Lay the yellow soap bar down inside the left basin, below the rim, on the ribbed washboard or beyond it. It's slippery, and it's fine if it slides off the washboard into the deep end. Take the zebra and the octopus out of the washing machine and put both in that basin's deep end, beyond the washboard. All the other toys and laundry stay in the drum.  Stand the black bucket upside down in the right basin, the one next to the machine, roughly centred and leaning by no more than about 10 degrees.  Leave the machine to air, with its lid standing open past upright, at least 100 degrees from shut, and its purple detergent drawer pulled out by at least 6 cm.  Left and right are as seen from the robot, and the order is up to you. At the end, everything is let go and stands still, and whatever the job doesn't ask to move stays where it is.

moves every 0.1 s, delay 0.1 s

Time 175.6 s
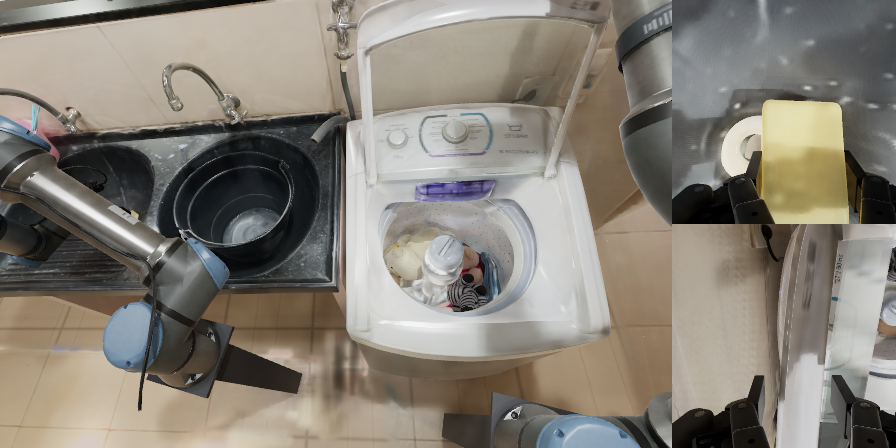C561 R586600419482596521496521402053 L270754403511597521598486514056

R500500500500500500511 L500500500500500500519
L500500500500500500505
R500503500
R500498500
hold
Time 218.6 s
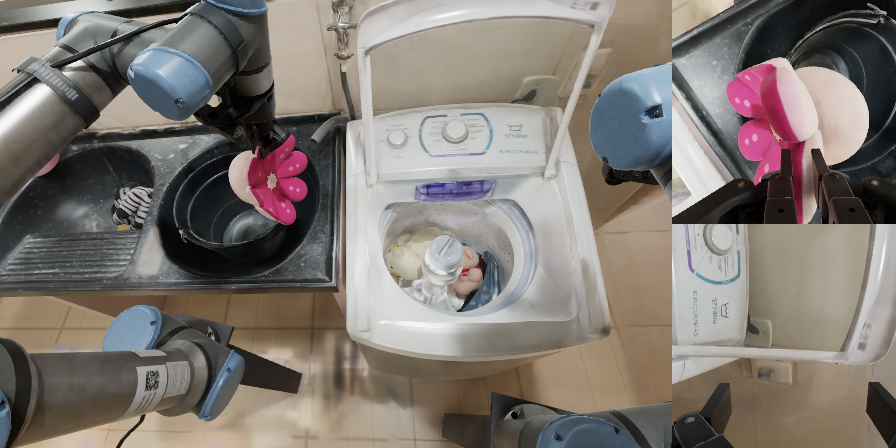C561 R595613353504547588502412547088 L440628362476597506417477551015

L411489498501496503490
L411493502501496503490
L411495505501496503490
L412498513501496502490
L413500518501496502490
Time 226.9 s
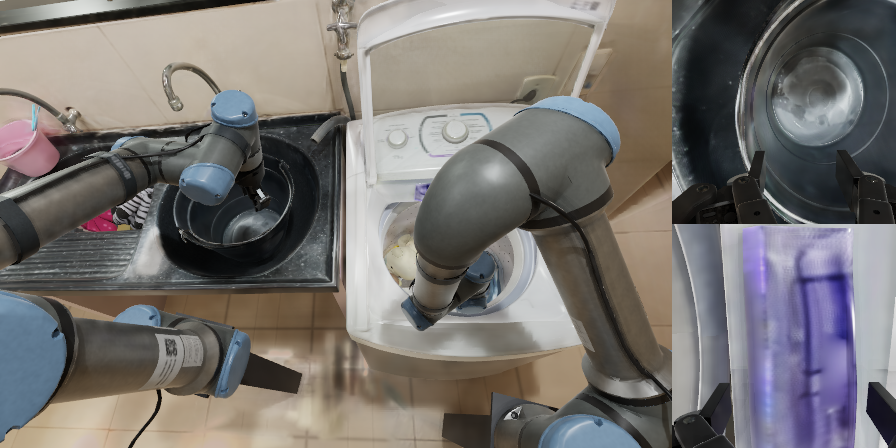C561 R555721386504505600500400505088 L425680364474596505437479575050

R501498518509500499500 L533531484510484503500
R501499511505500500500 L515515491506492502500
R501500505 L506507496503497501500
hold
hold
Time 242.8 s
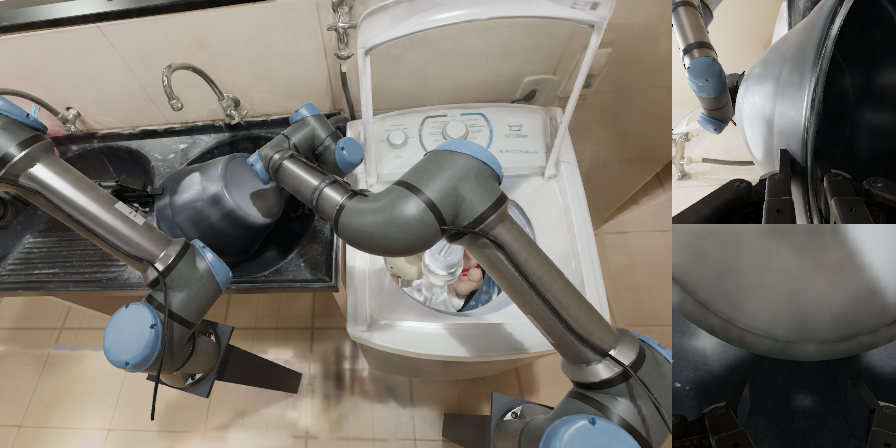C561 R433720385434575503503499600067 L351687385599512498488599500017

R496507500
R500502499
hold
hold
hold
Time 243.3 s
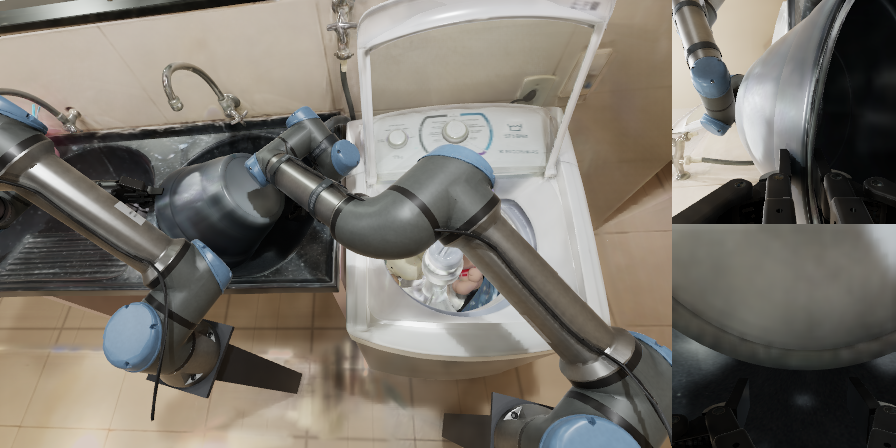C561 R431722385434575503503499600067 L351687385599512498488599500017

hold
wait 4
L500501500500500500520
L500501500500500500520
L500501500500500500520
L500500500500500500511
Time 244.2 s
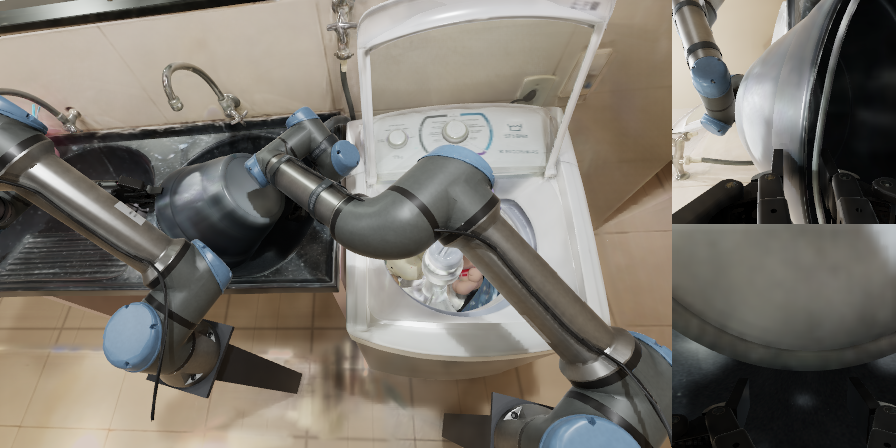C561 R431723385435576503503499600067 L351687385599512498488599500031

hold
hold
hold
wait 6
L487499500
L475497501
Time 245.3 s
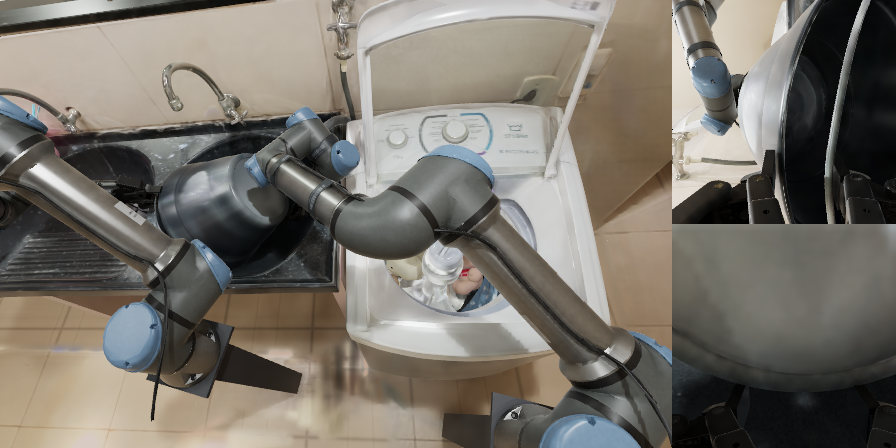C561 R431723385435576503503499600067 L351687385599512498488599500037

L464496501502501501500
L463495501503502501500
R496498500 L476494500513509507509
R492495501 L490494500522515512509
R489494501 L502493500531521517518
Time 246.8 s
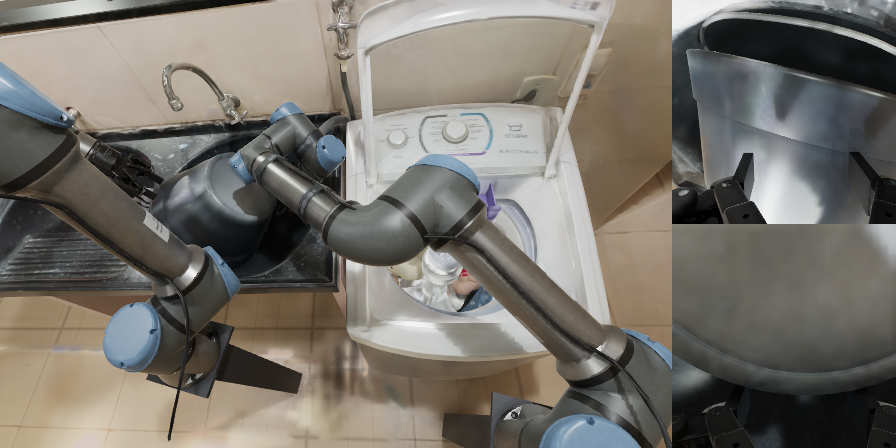C561 R423718386434575503503499600067 L351685386557581487487525596066

L522505502522516512500
L512502502512508507500
L506501500505503503500
hold
hold
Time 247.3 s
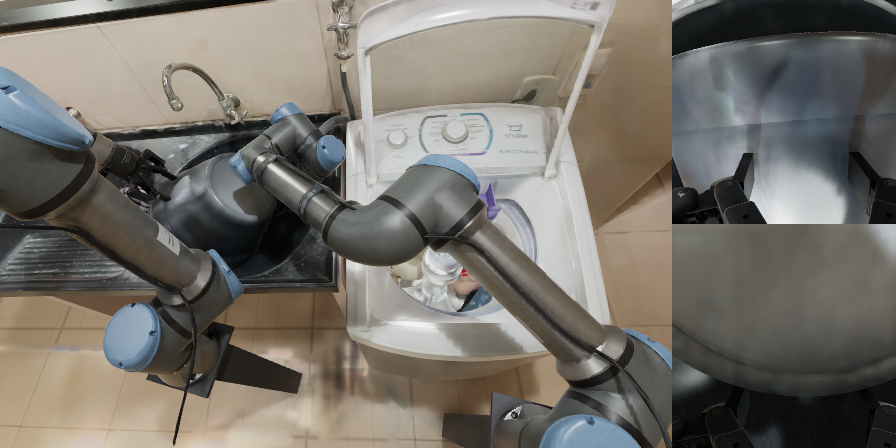C561 R423718386435576503503499600067 L358687386544590499502500600066

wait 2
L497505500
L495510501
L491516501501500501500
L490519501500500503500
L487520501500500505500
L486519502500500505500
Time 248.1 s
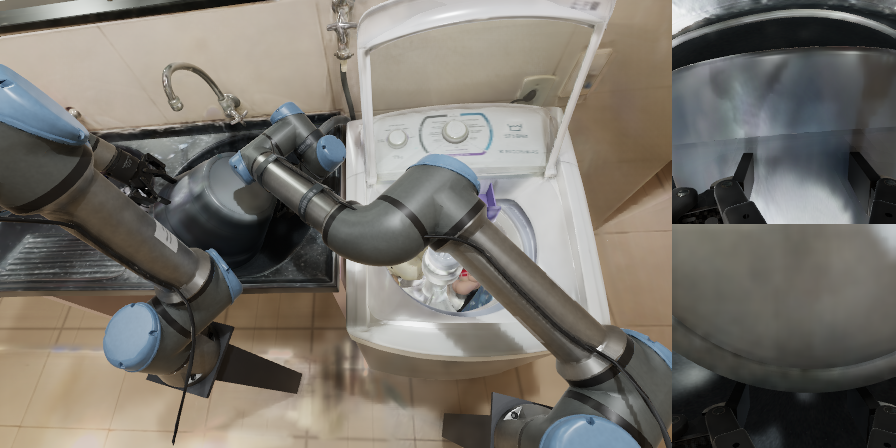C561 R423718386435576503503499600067 L355692387542591499502500600066

L486518502501501505500
L486519502501501505500
L487520502500501506500
L487521502500500506500
R500488501 L491521503501500505500
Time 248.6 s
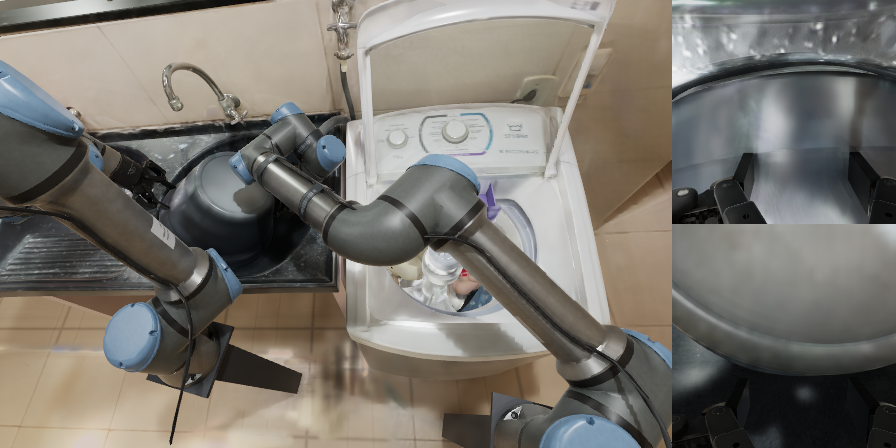C561 R423718386435576503503499600067 L349700388534594500503499600066

R501476501 L495521503501500505500
R501470501 L499518502501500504500
R500500500 L500500500500500500500
R500500500 L500500500500500500500
L498490500
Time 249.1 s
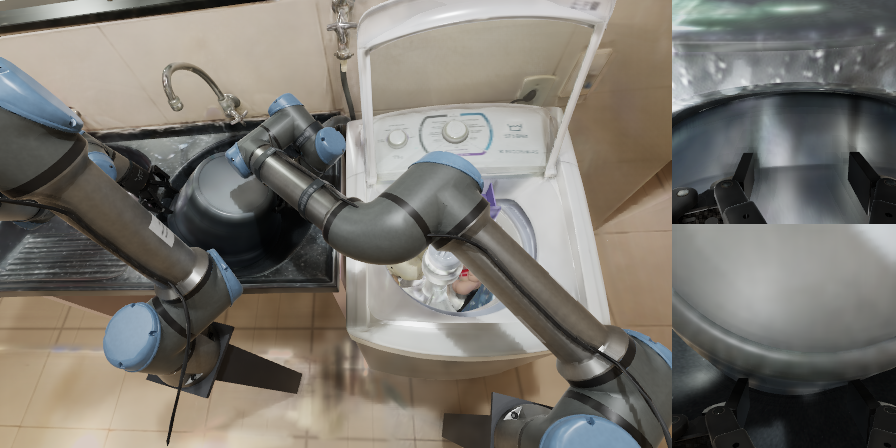C561 R424714386435576503503499600067 L347705388530595501503498600066

R499491499 L498502501
R499495500
R499496500
R499497500
hold
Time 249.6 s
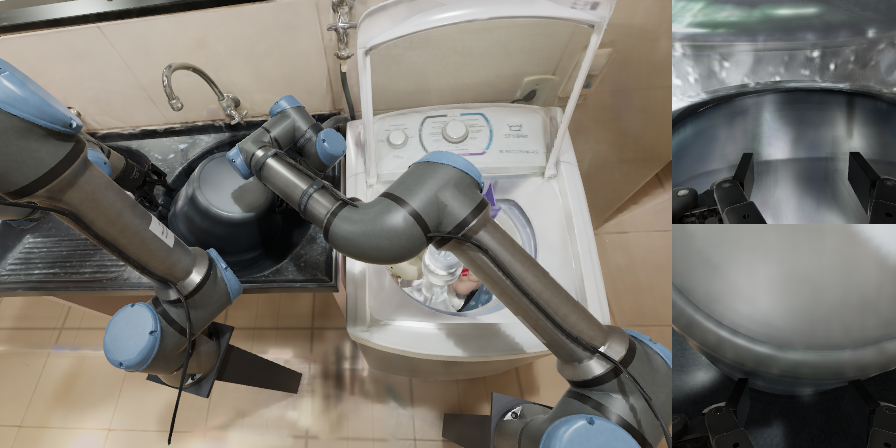C561 R424713386435576503503499600067 L347704388530595501503498600066

hold
hold
hold
R498490500 L501503500
R497481501501500500500 L502506499499500500500
R498481501 L502510500499500501500
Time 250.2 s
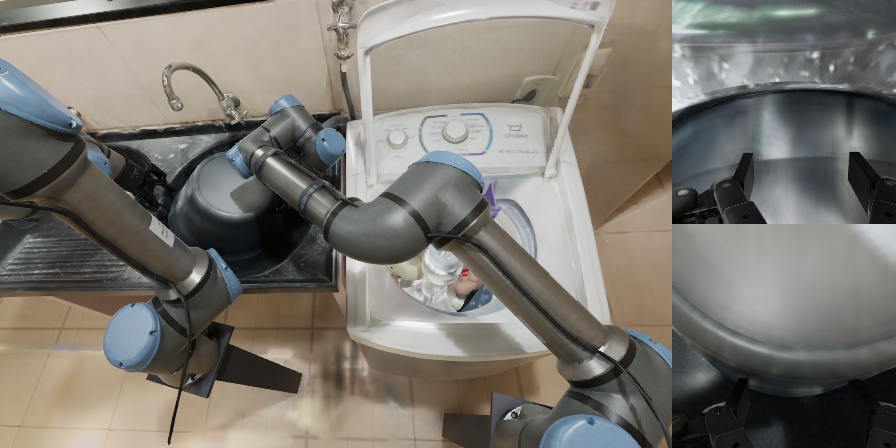C561 R424711386435576503503499600067 L347704388530595501503498600066

R500488501 L501511500500500502500
R501493500 L501512501501500503500
R501492500 L502512500501500503500
R501492501 L502512501500500503500
R501492501501501500500 L502512501500500503500
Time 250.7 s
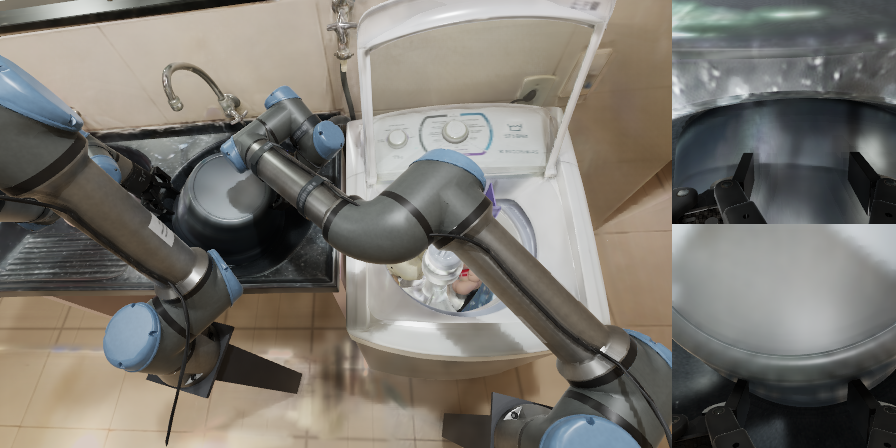C561 R424706386435576503503498600067 L347709389526597502503497600066

R501491501 L502513501500500503500
R501491501 L503514500501500503500
R499490500 L503514500501500503500
R499489500501500500500 L504514500501500504500
R500489500 L504513501500500504500
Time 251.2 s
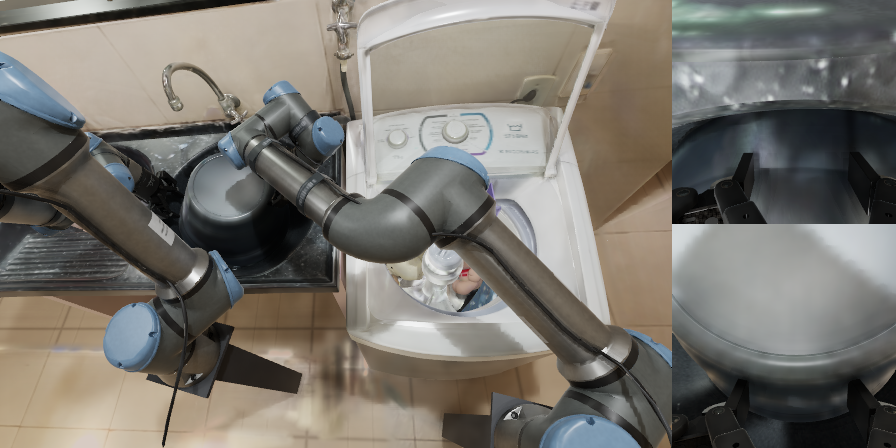C561 R424702387435576505504497600067 L348715389521598503503496600066

R499489500 L505513501500500504500
R499490500 L504513501501500503500
R499489500501499500500 L505514500501500503500
R498490500 L505514500501500503500
R497489500 L506513500500500503500
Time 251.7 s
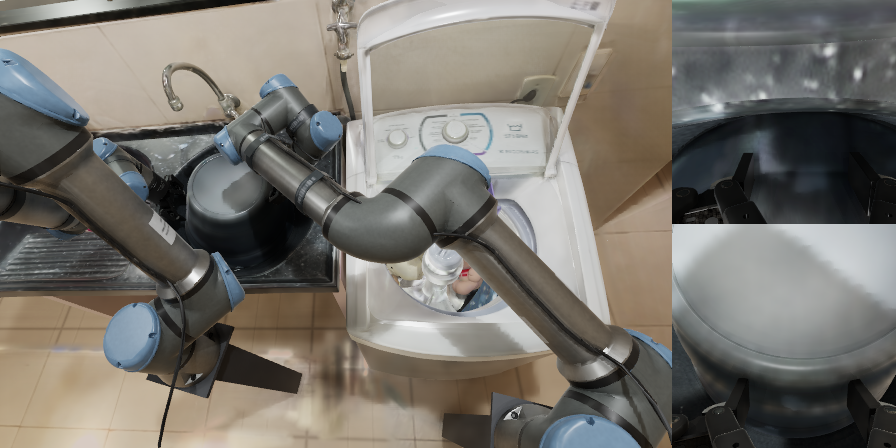C561 R424698387435575505503496600067 L349721390515599504503495600066

R497489500 L506513500501500503500
R498493499 L506513500501500504500
R497494499 L507512500501499504500
R497496499 L507511500500499503500
R497497499500500499500 L506510500500499502500
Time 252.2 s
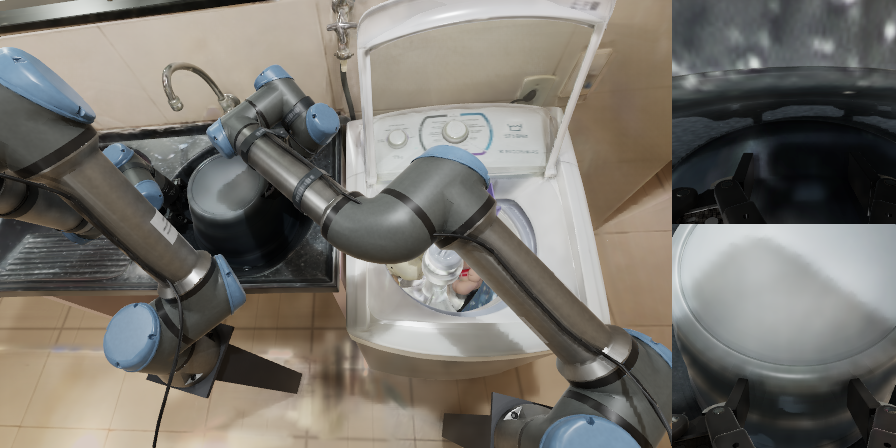C561 R422692387434575506503495600067 L352727390509599506503494600066

R498498499 L505509499500500502500
L503505499
R500502499 L502502499
R500503499
R500504499
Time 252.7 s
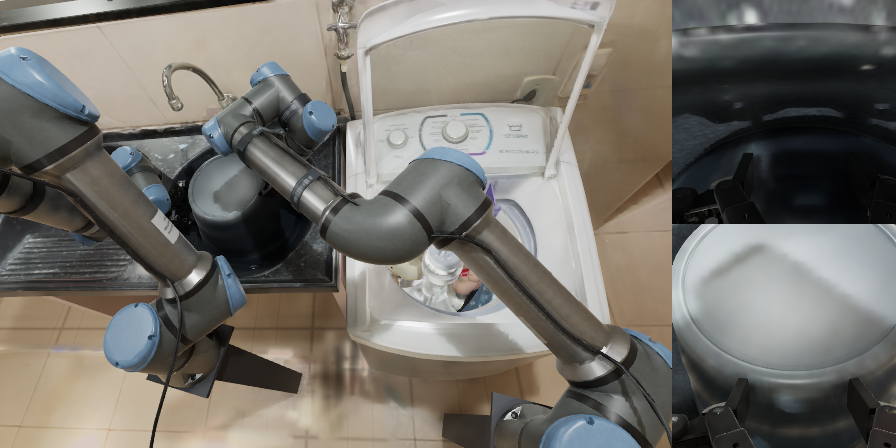C561 R421690387435575506503494600067 L353729390507600506503494600066

R500503499
R501504499
R500503499
R500503500
hold
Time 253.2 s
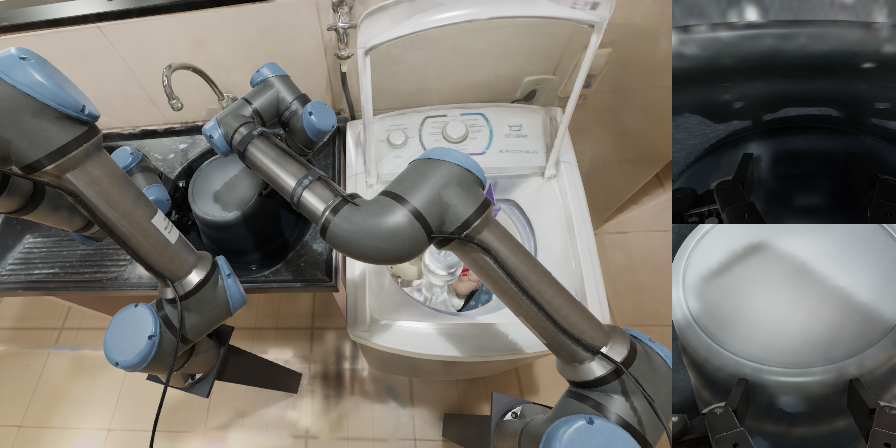C561 R421691387435576506503495600067 L353729390507600506503494600066

R500502500
R501503499
R501503499
hold
hold
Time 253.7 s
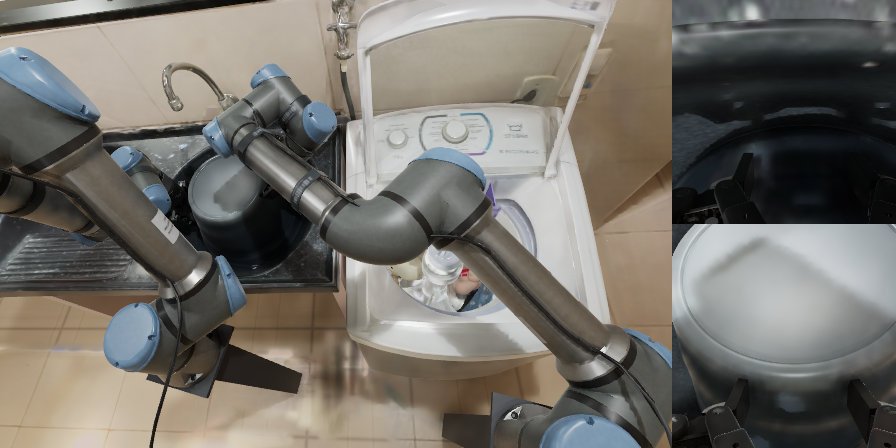C561 R422692387435576506503495600067 L353729390507600506503494600066

hold
R506490499 L498490500
R513481497 L495479500
R526464491 L493462498
R534453486 L492452496
R540444481 L492440493
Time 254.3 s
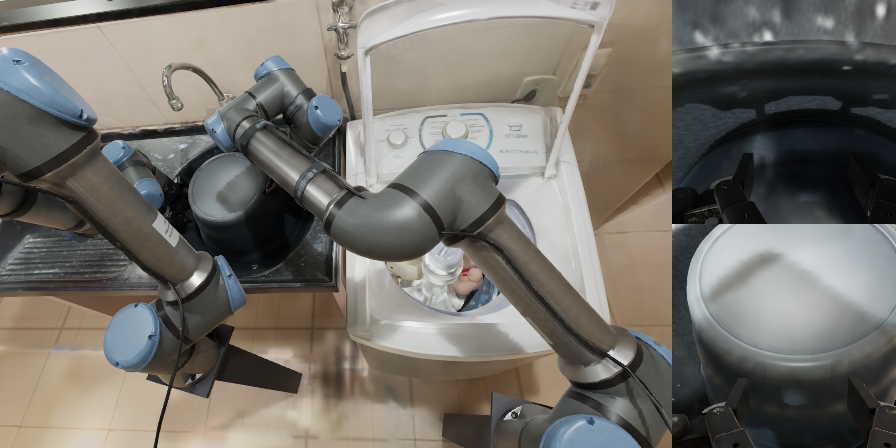C561 R427684385435576505503495600067 L352721389508600505503495600066

R541442481 L491433491
R536449483 L491429490
R530457486 L492429489
R517476492 L493439491
R508489498 L494449492
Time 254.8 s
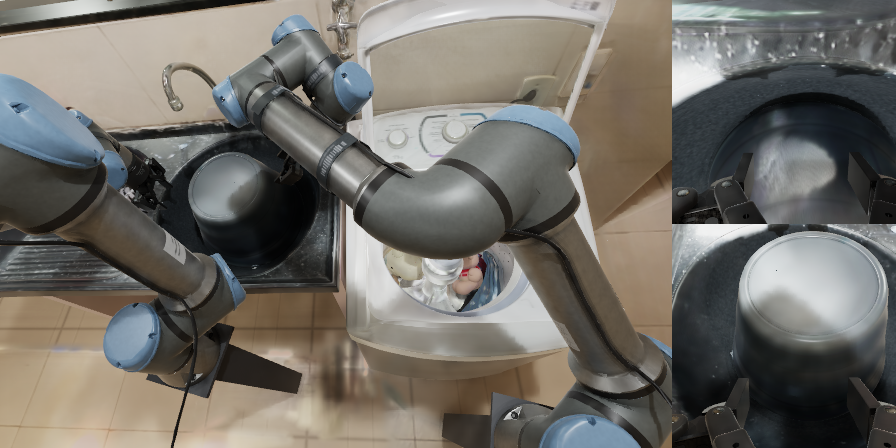C561 R442662377435576506503495600067 L349692384508600505503495600066

R502499501 L496472496
L497487499
L498499501
L498499501
L498499501
L498499501
L499499501
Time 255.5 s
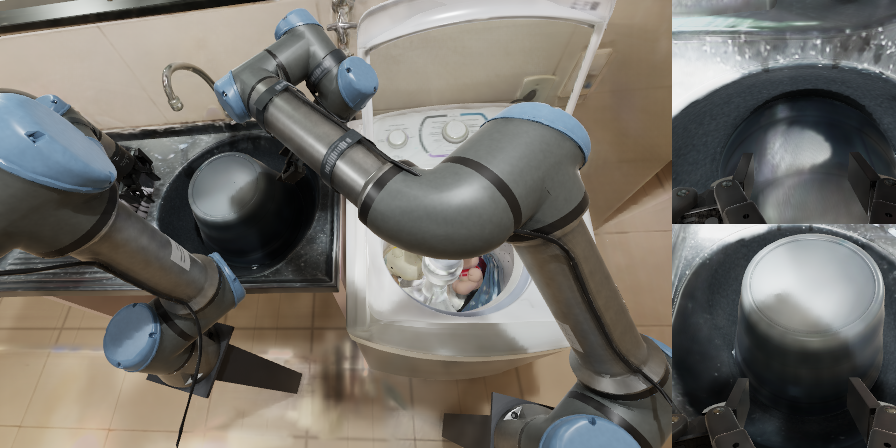C561 R444661376435576506503495600067 L348682383507600505503494600066

hold
hold
hold
hold
hold
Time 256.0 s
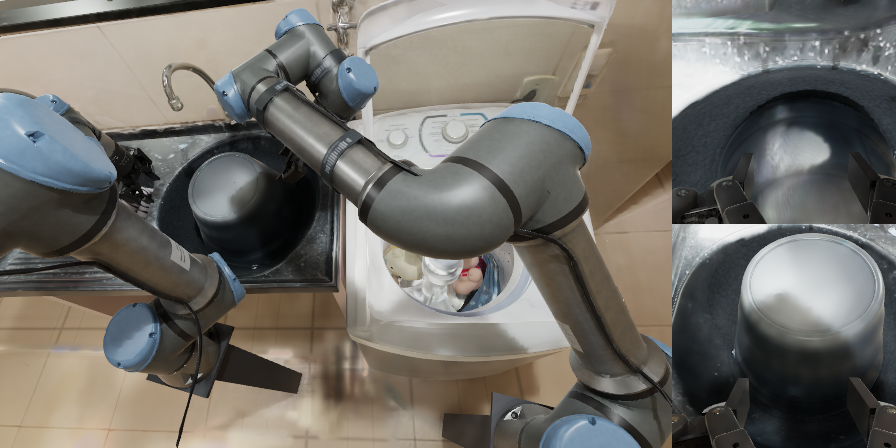C561 R444661376435576506503495600067 L348682383507600506503494600066

hold
hold
hold
hold
hold
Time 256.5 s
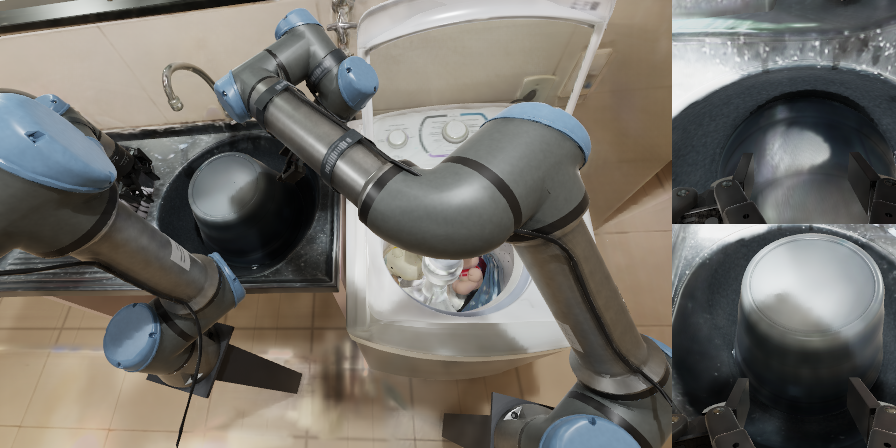C561 R444661376435576506503495600067 L348682383507600506503494600066

hold
hold
hold
hold
hold
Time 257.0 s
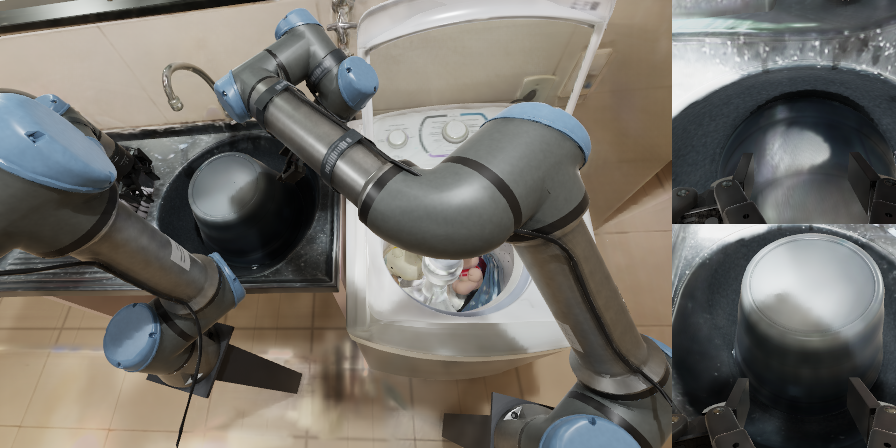C561 R444661377435576506503495600067 L348682383507600506503494600066

done
